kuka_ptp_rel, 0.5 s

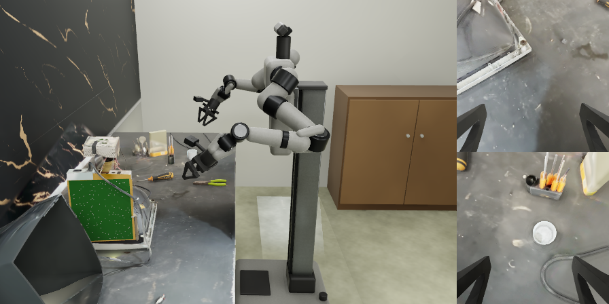R joints 41 63 53 -145 55 63 -23, 404 -318 204, 53 25 -81, 42 -91 0, 75. L joints 50 54 61 -140 41 46 -44, 389 361 203, 64 -33 -70, -46 -89 1, 89. Torso joints 705. Base. Camera 217 1882 842, 2 -94 -34, -100 -2 0

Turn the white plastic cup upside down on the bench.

R: GRIP(75.2)
SET_base({forward 24.6, left 0.1, turn_left -0.50})
